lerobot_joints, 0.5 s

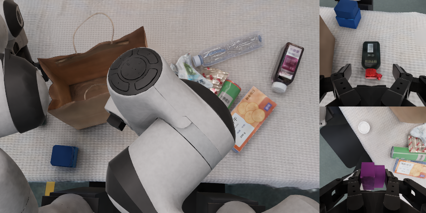R joints 50 -35 -3 -145 -1 96 -60, 209 -32 330, -16 -16 -97, 89 -46 -7, 40. L joints -7 30 25 -120 -5 104 149, 369 392 68, -66 -11 -74, -17 99 0, 76. Camera 144 -15 1010, 21 1 -98, 4 -100 0
{"right_j1.pos": 49.9, "right_j2.pos": -35.1, "right_j3.pos": -3.4, "right_j4.pos": -145.0, "right_j5.pos": -1.5, "right_j6.pos": 96.5, "right_j7.pos": -60.4, "right_grip.pos": 47, "left_j1.pos": -7.0, "left_j2.pos": 29.6, "left_j3.pos": 25.4, "left_j4.pos": -119.6, "left_j5.pos": -5.4, "left_j6.pos": 104.4, "left_j7.pos": 149.0, "left_grip.pos": 89}

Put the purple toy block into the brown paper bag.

{"right_j1.pos": 55.4, "right_j2.pos": -10.6, "right_j3.pos": -12.5, "right_j4.pos": -120.3, "right_j5.pos": -3.5, "right_j6.pos": 103.1, "right_j7.pos": -101.5, "right_grip.pos": 0, "left_j1.pos": -7.0, "left_j2.pos": 29.6, "left_j3.pos": 25.5, "left_j4.pos": -119.6, "left_j5.pos": -5.4, "left_j6.pos": 104.4, "left_j7.pos": 149.0, "left_grip.pos": 89}
